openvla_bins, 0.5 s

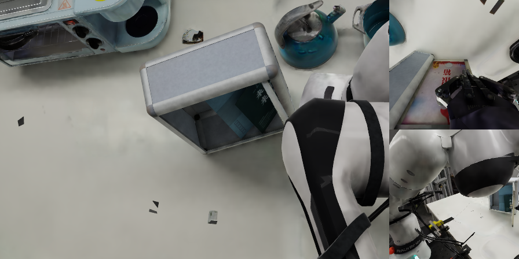R 225 62 733, 2 45 89, 41 81 -41, 6. Camera 894, -33 -29 -90

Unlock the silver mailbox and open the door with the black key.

145 109 129 113 116 87 0
